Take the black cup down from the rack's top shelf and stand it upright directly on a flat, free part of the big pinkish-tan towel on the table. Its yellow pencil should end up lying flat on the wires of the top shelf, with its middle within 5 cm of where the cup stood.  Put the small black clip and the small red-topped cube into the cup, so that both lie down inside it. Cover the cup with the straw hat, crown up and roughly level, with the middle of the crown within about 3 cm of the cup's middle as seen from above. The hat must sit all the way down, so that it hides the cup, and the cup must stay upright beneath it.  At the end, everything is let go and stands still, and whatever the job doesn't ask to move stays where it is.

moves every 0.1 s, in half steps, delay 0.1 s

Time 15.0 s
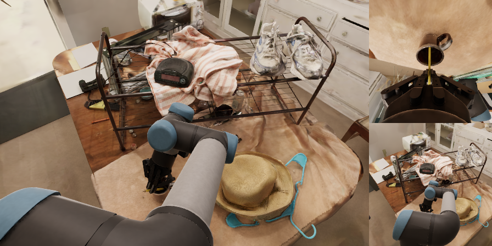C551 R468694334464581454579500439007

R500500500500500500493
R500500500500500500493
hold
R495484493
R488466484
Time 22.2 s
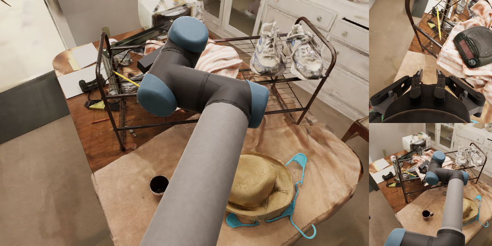C551 R482634374473593525567500574039

R630568503502514502500
R631574509500514502500
R629574510501512504500
R629576510501512504500
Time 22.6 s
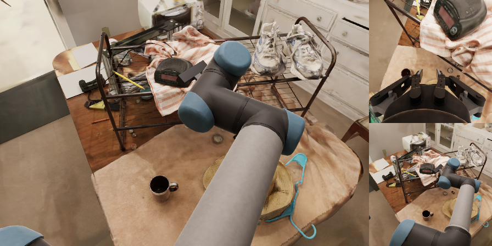C551 R506645374474592529573499568039

R629576510503514504500
R631576511500514502500
R631576509500514502500
R629576512500514502500
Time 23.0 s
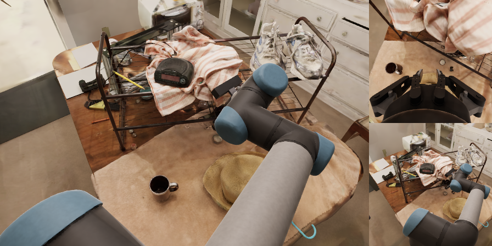C551 R527656375475592532578499562039

R629578514503514504500
R615584526502512502500
R602590534502510502500
R571596546500506502500
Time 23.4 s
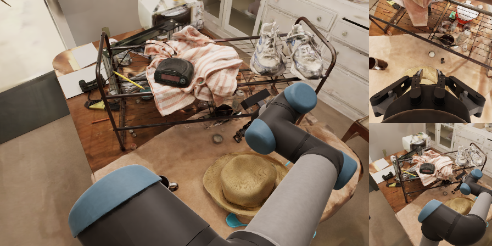C551 R551672378477591535584500555039

R556596552500506502500
R529598562
R518598566
R508598570
